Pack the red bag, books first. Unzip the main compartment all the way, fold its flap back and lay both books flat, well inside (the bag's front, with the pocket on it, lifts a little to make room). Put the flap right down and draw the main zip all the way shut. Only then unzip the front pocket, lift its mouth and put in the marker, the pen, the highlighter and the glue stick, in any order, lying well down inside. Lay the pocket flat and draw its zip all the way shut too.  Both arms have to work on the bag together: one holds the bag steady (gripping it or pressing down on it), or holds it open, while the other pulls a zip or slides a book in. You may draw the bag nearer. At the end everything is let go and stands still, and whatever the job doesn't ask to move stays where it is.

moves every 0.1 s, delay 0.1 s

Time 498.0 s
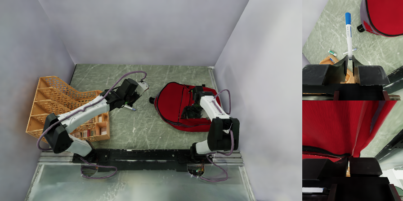C559 R555721354487599498504499400016 L479694373533570563568528432014

R503499505501499499515
R503499506502499499512
R502499510503500499500
R502499510504500499500
R502499510504500499500
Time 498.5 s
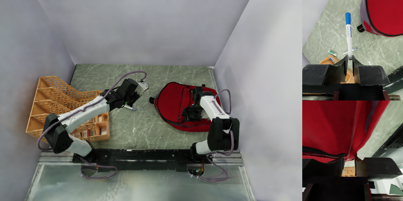C559 R555721352487599496505496400028 L479694373533570563568528432014

R502499510503500499500
R502496510503500499500
R502493510503500499500
R502479511504500499500
R502464512504500499500
R501454513504499498500
R500449512504499497500
R500460509503492487491
R499470507503486476491
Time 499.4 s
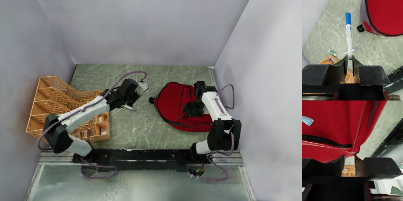C559 R556709356491600499507500400027 L479694373533570563568528432014

R498479509504481467483
R501484513505481463489
R507486518507483461483
R510487522509483460490
R512491526511482460500
